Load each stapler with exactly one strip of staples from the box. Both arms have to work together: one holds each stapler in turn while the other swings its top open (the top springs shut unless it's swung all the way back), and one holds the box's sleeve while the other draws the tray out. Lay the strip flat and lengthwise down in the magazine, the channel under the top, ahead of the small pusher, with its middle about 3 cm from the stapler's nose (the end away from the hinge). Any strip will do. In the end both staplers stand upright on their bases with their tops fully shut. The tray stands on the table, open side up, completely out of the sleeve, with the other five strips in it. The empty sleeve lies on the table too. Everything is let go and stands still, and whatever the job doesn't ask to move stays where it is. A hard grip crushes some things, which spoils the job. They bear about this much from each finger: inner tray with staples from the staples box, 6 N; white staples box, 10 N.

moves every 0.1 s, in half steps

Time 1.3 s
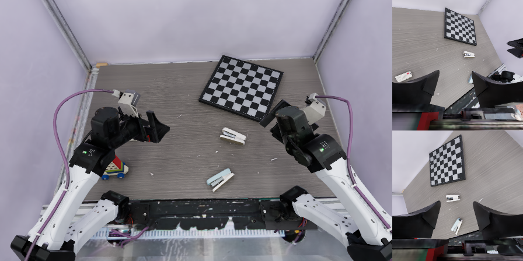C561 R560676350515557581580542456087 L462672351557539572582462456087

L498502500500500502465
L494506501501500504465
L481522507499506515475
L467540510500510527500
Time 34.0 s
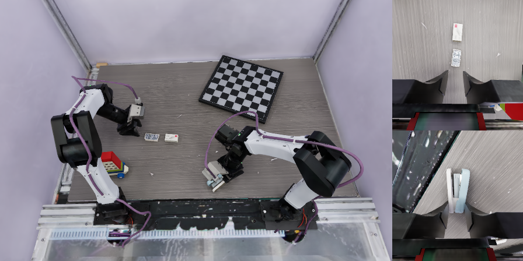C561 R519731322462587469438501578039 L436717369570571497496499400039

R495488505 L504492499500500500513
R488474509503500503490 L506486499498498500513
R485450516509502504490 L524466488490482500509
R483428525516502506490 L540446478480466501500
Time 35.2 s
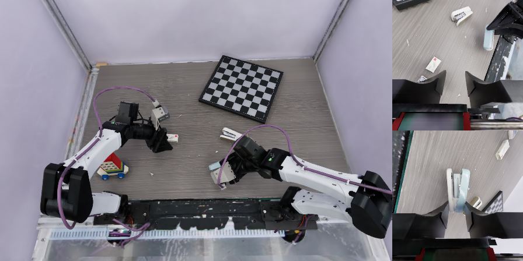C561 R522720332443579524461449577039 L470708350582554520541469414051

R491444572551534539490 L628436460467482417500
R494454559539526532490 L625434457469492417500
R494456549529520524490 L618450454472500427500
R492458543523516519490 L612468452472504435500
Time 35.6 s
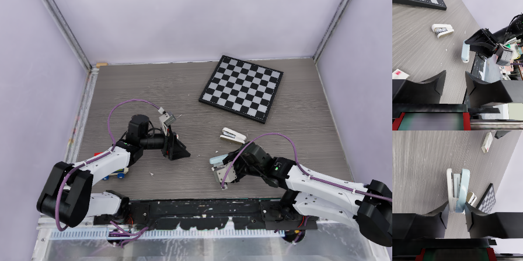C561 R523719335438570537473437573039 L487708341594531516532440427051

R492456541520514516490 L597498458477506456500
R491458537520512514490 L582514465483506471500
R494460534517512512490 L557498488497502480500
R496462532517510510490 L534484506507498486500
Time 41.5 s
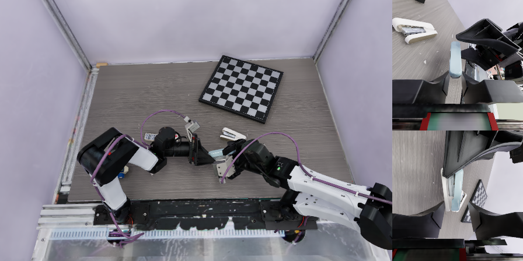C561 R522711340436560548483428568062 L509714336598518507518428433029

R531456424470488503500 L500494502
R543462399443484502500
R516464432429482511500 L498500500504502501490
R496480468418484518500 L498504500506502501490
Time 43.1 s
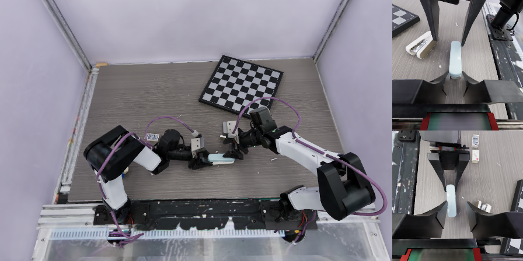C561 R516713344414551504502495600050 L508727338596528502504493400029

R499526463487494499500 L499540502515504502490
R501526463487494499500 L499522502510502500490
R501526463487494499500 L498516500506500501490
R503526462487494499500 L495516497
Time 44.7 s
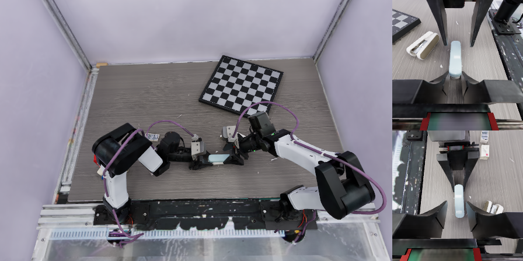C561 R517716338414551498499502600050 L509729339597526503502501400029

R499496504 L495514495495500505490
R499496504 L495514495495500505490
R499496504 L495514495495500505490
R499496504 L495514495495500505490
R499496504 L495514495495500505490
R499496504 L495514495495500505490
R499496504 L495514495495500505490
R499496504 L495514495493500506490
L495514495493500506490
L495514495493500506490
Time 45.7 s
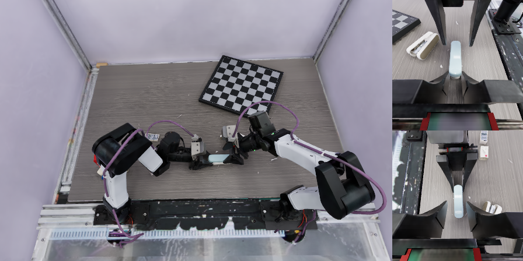C561 R516716339414551498499501600050 L509729339597526502502502400029

L495514495495500505490
L495512497495500505490
R498504500500500500494 L495512497495500505490
R495506503502500500494 L495512497495498503490
R485516506502498501495 L495512497495498503490
R474524511 L495512497495498503490
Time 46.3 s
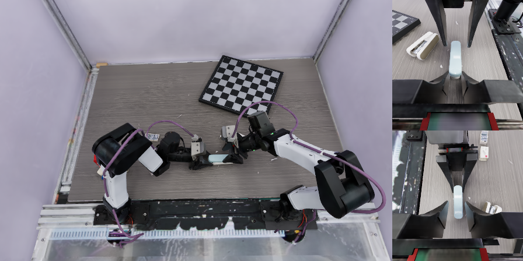C561 R515717339414551498498501600045 L509729339597526502502502400029

R470534512502496501500 L495514495493500506490
R471538509 L495514495493500506490
R479542507 L495514495493500506490
R484542502502502500500 L495512495495500503490
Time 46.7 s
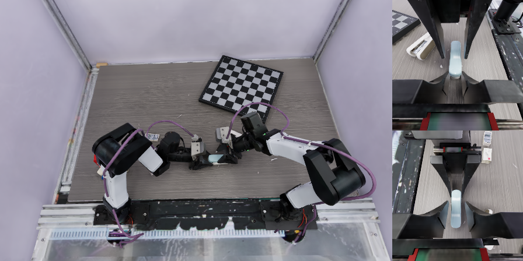C561 R511721340413550495494500600044 L509729339597526502502502400029

R493540498 L495512495495500503490
R499534494497504497500 L495512495495500503490
R503524497499506496500 L495514495493498506490
R505520497497506497500 L495514495493498506490
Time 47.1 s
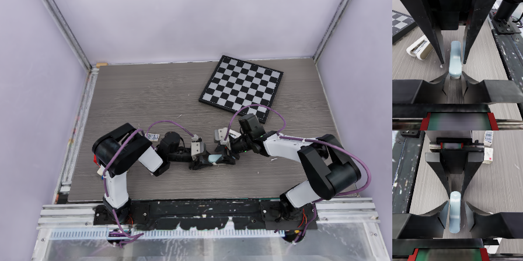C561 R509723341413549495494499600044 L509729339597526502502502400029

R509520494497504495500 L495514495493498506490
R508522492497504495500 L495512495493500504490
R510522489495504495500 L495512495495500503490
R508520492495504495500 L495512495495500503490
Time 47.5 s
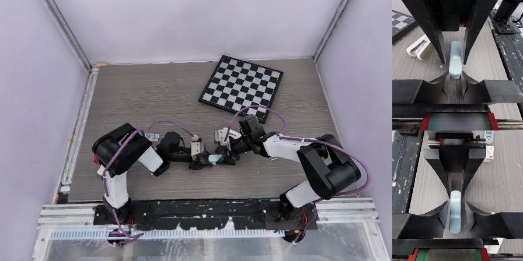C561 R510725340413550495495500600044 L509729339597526502502502400029

R505512495 L495512495493498506490
R500504500 L495514495493498506490
L495514495493498506490
L495512495495500503490
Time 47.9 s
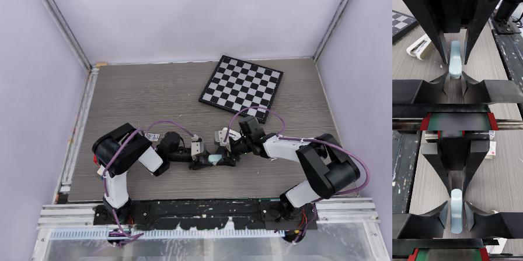C561 R510726340414551496496501600044 L509729339597526502502502400029

R500500500500500500480 L495512495495500503490
R500500500500500500480 L495512495493500504490
R500500500500500500486 L495514495493500506490
L495514495493498506490
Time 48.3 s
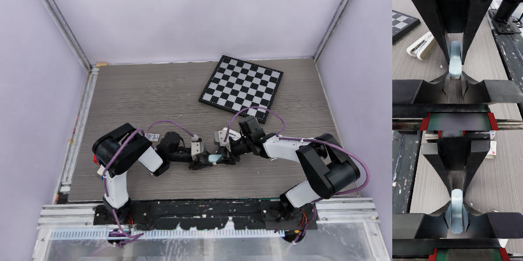C561 R510726339414551496496502600029 L509729339597526502502502400029

L495514495493498506490
L495512497495498503490
R498480507505500503506 L495512495495500503490
R497462511506500507500 L495512495495500503490
R499450515509500510500 L495512495495500503490
R504438516510498514500 L495512495495500503490
R511428512509496518500 L495512495493498506490
R518420508506494523500 L491514496493498506490
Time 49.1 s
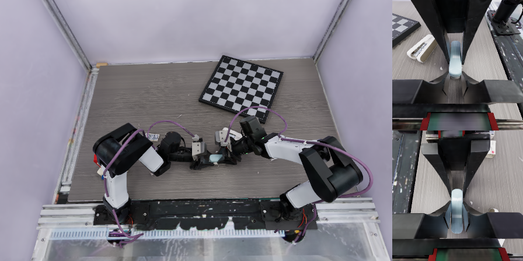C561 R512725339414551496497501600029 L510728339597524501501504400029

R527416502503492528500 L488518495491498506490
R535414493501488531500 L482524492490498509490
R545422489497488532500 L475532492486496512490
R553430483495490530500 L469540491483494515490
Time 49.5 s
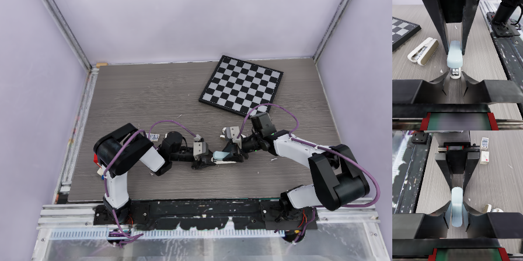C561 R517717339409542495494500600029 L511728339597525501501503400029

R558454486496492526500 L476526496488496509490
R556466486500494525500 L485512498493498504490
R555480488501494522500 L485512498493498504490
R551492491501496520500 L485512498493498504490
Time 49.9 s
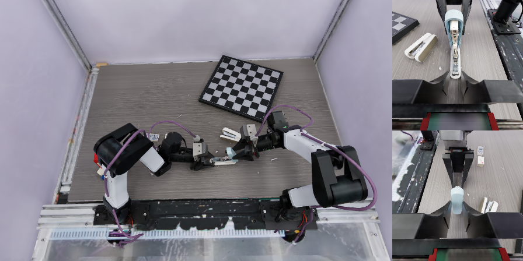C561 R526714339405532494493499600029 L510729339597526502501502400029

R546502495500498516500 L487512497493498504490
R545510497501500512500 L487510497493498504490
R540516503499502504500 L485512498493498504490
R537522507498504499500 L485510498495498503490
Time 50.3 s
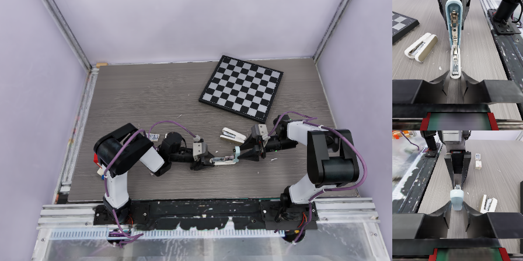C561 R530714340402520494494500600029 L510729339597526502501502400029

R531522507500502492500 L487512497495498503490
R526520506501500489500 L487510497495498503490
R522520505501500487500 L487510497495498503490
R520518505501500485500 L487510497495498503490
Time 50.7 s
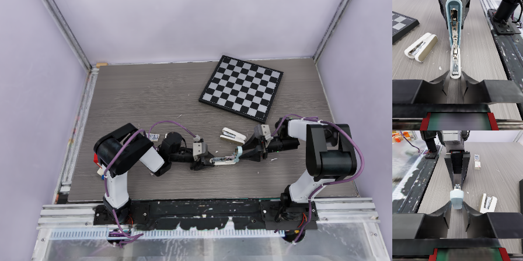C561 R531714340402518495495501600029 L510729339597526502501502400029

R520518505501500485500 L487510497495498503490
R520518505501500485500 L487510497495498503490
R520518505501500485500 L487510497495498503490
R520518505501500485500 L487510497495498503490
R519512503501500485500 L487510497495498503490
R519506502500502484500 L487510497495498503490
R523508502502502481500 L487510497495498503490
R528512505503502481500 L487510497495498503490
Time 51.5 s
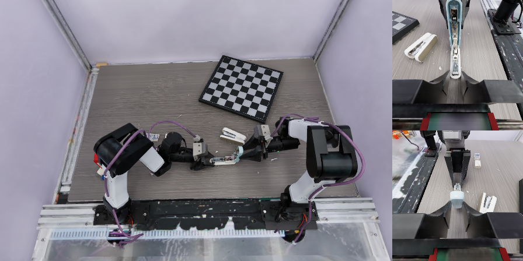C561 R532715340402521495495500600029 L510729339597526502501502400029

R529514507504504483500 L487510497495498503490
R529516509504502483500 L487510497495498503490
R526514506502502483500 L487510497495498503490
R525512502500502484500 L487510497495498503490
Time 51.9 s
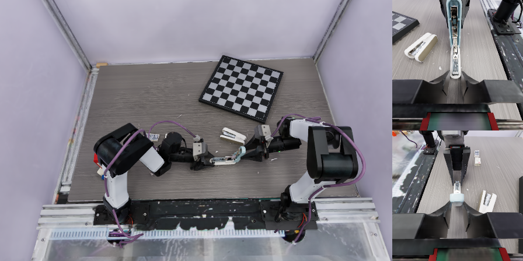C561 R533715340403523496496500600029 L510729339597526502501502400029

R523512502499502486500 L487510497495498503490
R521510501499500486500 L487510497495498503490
R521510501499500486500 L487510497495498503490
R519508502499500488500 L487510497495498503490
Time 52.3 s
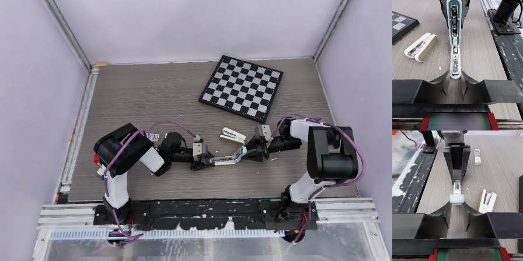C561 R534716340403524496496500600029 L510729339597526502501502400029

R519508502499500488500 L487510497495498503490
R519508502499500488500 L487510497495498503490
R515506502500500490500 L487510497495498503490
R508502500499500494500 L487510497495498503490
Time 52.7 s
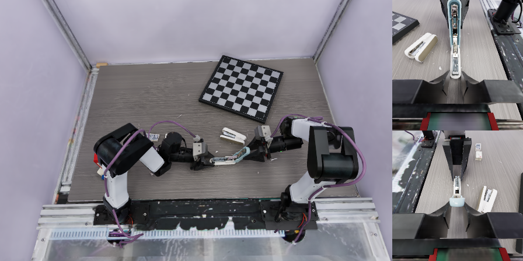C561 R536717340404529496495500600029 L510729339597526502501502400029

R502496501 L487512497495498503490
R502496501 L487510497495498503490
R502496501498502499516 L508500498495498503526
R502496501498502499516 L528488497495498503526
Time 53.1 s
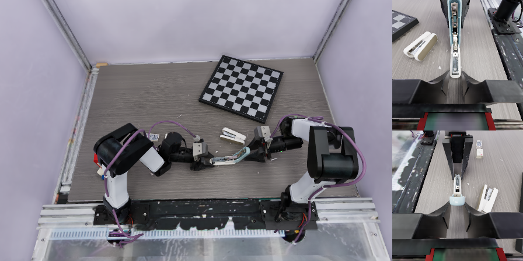C561 R537718340405532495495500600037 L510730339596527502502501400041

R500492502499502502512 L530468503496498501522
R493484504500502508500 L531448507501500498500
R492484502498502509500 L515436509504498493500
R492484500498502509500 L507426513508498490500
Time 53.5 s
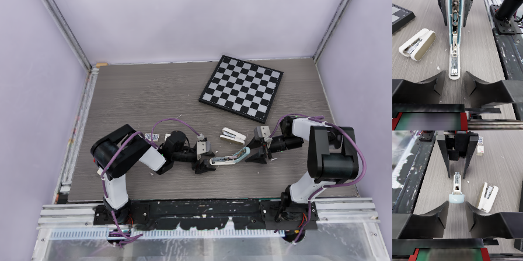C561 R537719340406534495495500600044 L511730338595532501502497400053

R492486500498502509500 L486416512501492496500
R492488500500502508500 L465408509494484501500
R494490501499502506500 L429414522486464510500
R496494501 L400436537478446520500
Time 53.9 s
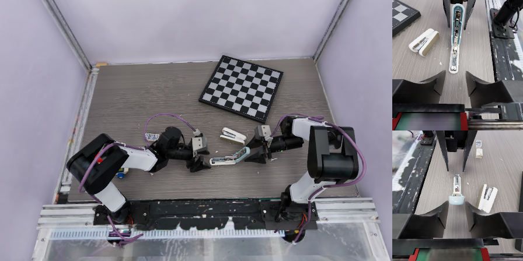C561 R537718340405531496495501600044 L506723337593537505508494400053

R498496500 L389458552473432523484
L393470559473426525484
L399472560477424522488
L406464562482424519500
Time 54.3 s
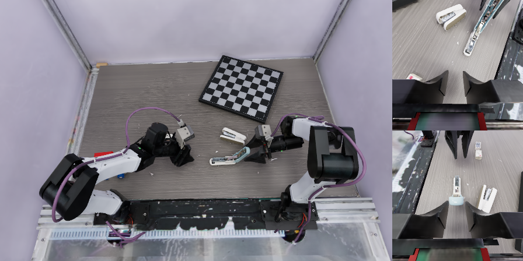C561 R537717340405530496496501600044 L486722344577557529545484412038

L412452569490422517500
L418438578495420514500
L421434581499420513500
L419434582501420512500
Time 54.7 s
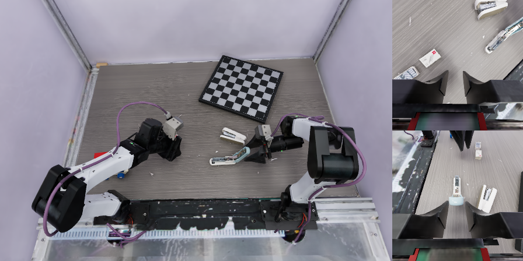C561 R537717340405530496496501600044 L473721349557569544571485432038

L415434581501420514500
L413434581503420514500
L412434588507424511500
L410440592509428510500
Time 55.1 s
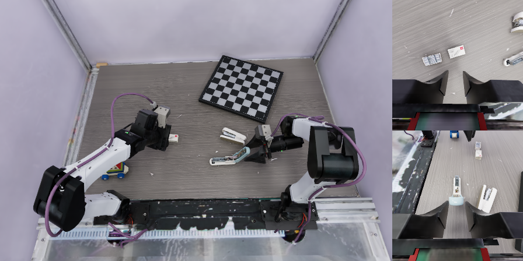C561 R537717340405530496496501600044 L457717358525579555593495465038

L399462591510436508500
L391476591514444507500
L415500574517458502500
L449516560522472499500
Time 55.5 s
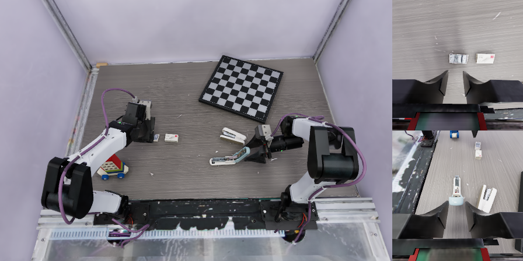C561 R537717340405530496496501600044 L440721364503584554600502490038

L486508551526486496500
L501496547527494493500
L508470558531496490500
L511456563533496490500
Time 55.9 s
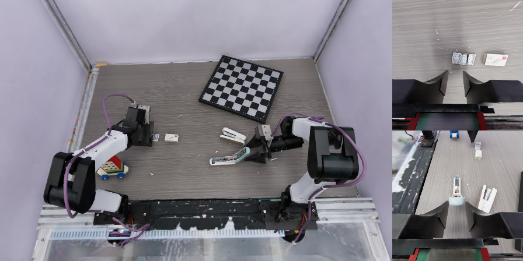C561 R537717340405530496496501600044 L438727363501585553600503492038

L510456557531496490500
L511458553529496491500
L511460551527496491500
L511460551527496491500
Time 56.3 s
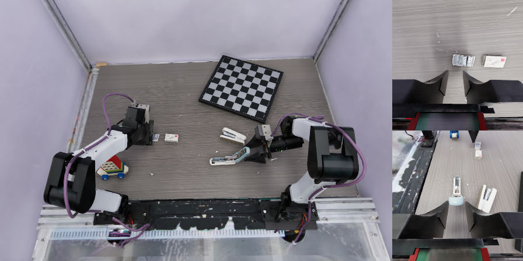C561 R537717340405530496496501600044 L438726364502584554600503493038

L510462547525496492500
L508464541523496492500
L508468533519498495500
L506474525516498496500
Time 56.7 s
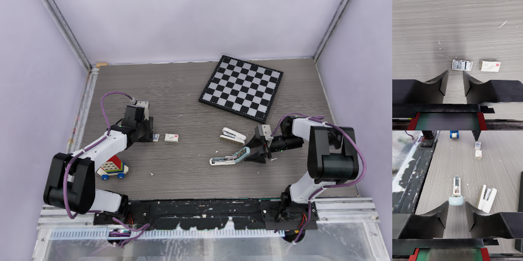C561 R537717340405530496496501600044 L439724368503580560600501493038

L504482517510498498500
L502490510
L501496504
hold
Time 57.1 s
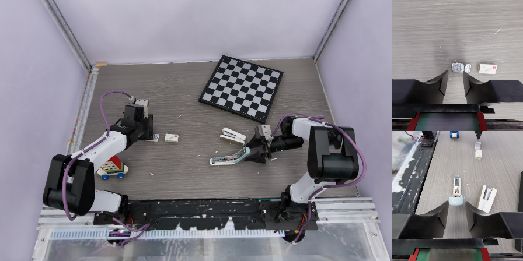C561 R537717340405530496496501600044 L439722370503577563600501494038

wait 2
L499502496
L499504496
L499504496
L499508496
L500512498498504500500
L500520502498508500500
L501528506498512500500
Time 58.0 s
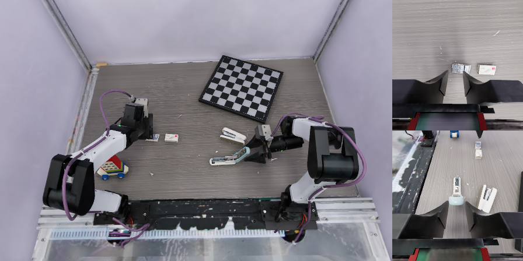C561 R537717340405530496496501600044 L439721371503577564600500494038

L501536506498514500500
L501540504496514501500
L502536500498514500500
L503534495496512501500
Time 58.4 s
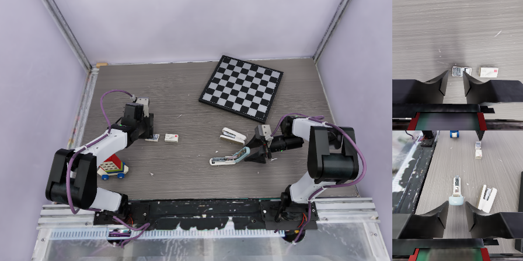C561 R537717340405530496496501600044 L439724373505577564600501492038

L502532491496510501500
L502530491496508501500
L500530490496506501500
L499530488496506501500
